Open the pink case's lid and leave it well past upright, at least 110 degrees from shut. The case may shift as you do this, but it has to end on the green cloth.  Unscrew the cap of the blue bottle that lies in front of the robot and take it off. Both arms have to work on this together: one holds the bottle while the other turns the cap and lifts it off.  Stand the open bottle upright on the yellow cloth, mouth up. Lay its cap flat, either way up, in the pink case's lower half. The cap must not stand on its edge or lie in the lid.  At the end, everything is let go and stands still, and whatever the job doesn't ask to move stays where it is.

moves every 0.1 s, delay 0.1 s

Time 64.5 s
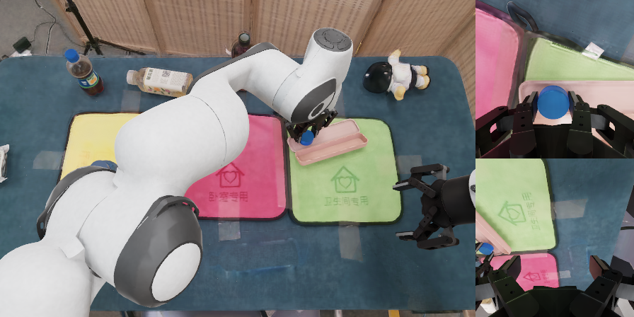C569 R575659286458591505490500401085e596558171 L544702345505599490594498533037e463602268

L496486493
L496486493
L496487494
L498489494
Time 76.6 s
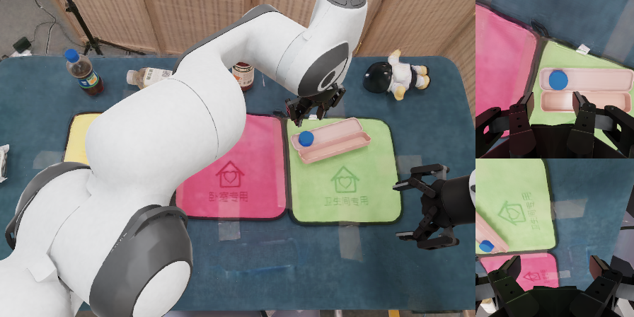C569 R575659286458591504490500401085e596558171 L542680345504599490594500534049e461591265

L496505494
L497502496
L499498498
L499496499
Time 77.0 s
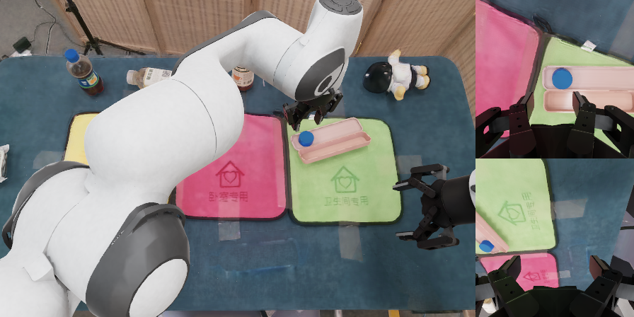C569 R575659286458591504490500401085e596558171 L541682344504599488594500534049e461591265

L500496499
L500497500
hold
hold
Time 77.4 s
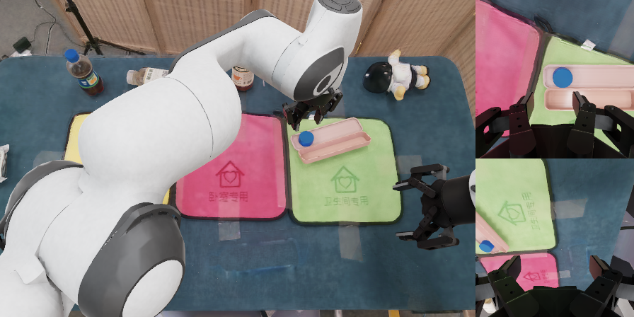C569 R575659286458591504490500401085e596558171 L540681344504599488594500533049e460589264

L500502501
L500502501
L501502501
L501501501
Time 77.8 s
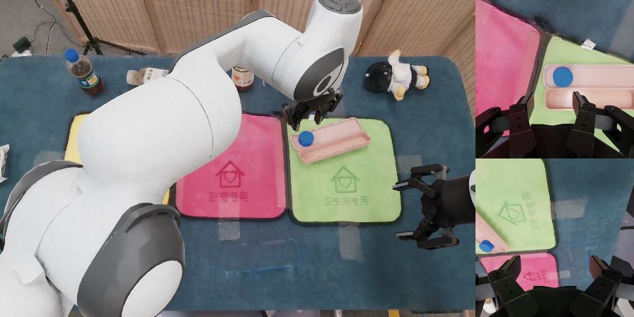C569 R575659286458591504490500401085e596558171 L540681343504599488594500533049e460589264

L501501501
L501501501
L501501501
L501501501
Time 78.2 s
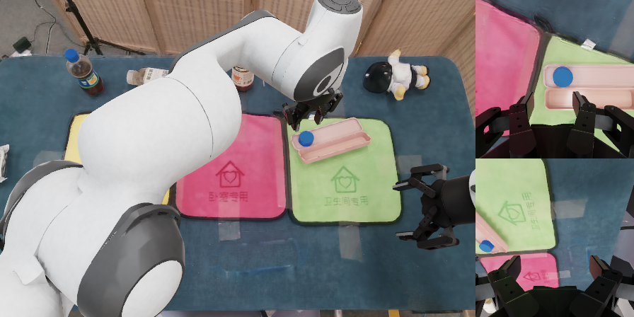C569 R575659286458591504490500401085e596558171 L540681343504599488594500533049e460589264

L501501501
L500501501
L500501501
L500501501
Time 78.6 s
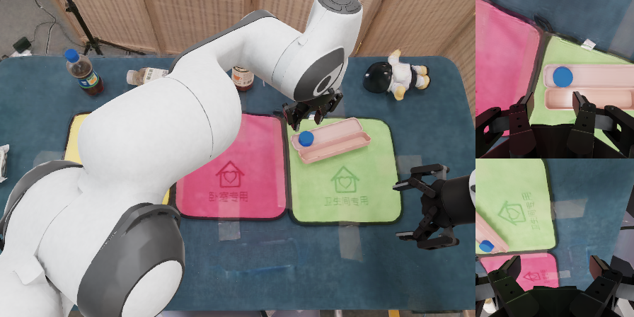C569 R575659286458591504490500401085e596558171 L540681343504599488594500533049e460589264

done
